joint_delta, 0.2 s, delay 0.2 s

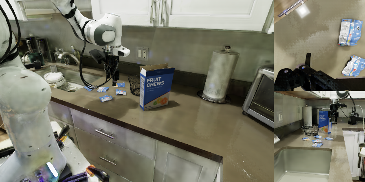R joints 10 -9 8 -145 13 137 23, 421 160 153, -4 12 -99, 23 97 11, 88. Camera -20 -494 498, 63 63 -46, 71 -70 1

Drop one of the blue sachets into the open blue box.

R528611550532417586672500
